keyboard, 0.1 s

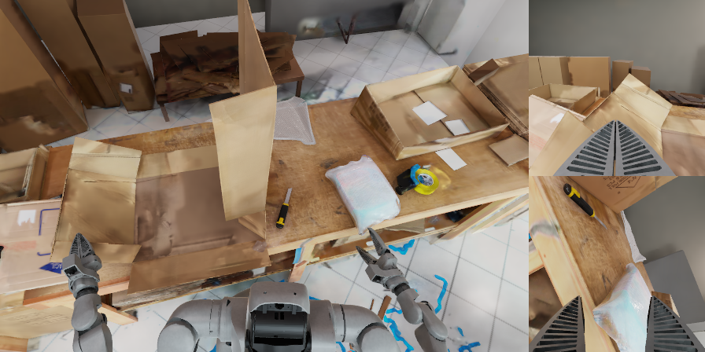R 443 1193 466, -26 35 90, 30 -86 42, 95. L -656 1049 412, -47 21 86, 87 0 49, 0. Camera 1309, 1 84 55, 100 -2 0

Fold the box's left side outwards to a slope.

R> d6 f1 w1 l1 L> d1 r2
